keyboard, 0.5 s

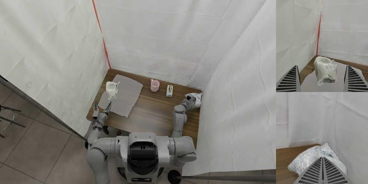R 504 1261 614, 64 51 58, 74 -21 -63, 0. L -286 1184 541, 6 21 98, 99 -11 -4, 119. Camera 1375, 0 88 48, 100 0 0

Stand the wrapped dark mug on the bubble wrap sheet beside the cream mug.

R> a10 s2 k1
